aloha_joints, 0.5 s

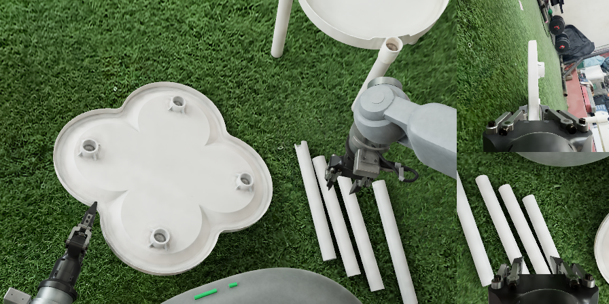R joints -21 34 -43 86 -35 32 -60, 334 -297 114, -17 11 -98, 44 90 3, 44. L joints 41 -32 58 -86 -140 -24 35, 417 207 164, 83 -44 -35, 19 -37 91, 18. Camera 119 8 1248, 30 -8 -95, -26 -96 0
[0.715, -0.552, 1.004, -1.503, -2.441, -0.422, 0.610, 0.18, -0.375, 0.591, -0.745, 1.501, -0.608, 0.560, -1.055, 0.45]

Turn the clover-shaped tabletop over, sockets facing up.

[0.791, -0.653, 0.931, -1.285, -2.484, -0.272, 0.685, 0.00, -0.349, 0.653, -0.785, 1.477, -0.626, 0.675, -1.103, 0.44]
